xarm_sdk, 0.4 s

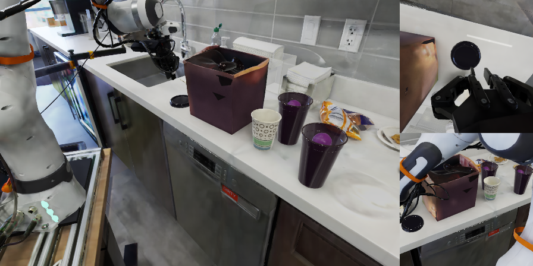R 383 457 119, 17 3 -98, -63 77 -9, 27. Camera 300 -537 478, 16 82 -55, 97 -22 -4
arm.set_servo_cartesian([382.9, 457.4, 119.4, -175.0, 8.9, -140.2])
arm.set_gripper_position(260)

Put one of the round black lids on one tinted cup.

arm.set_servo_cartesian([385.0, 463.3, 112.5, -180.4, -0.2, -135.2])
arm.set_gripper_position(259)
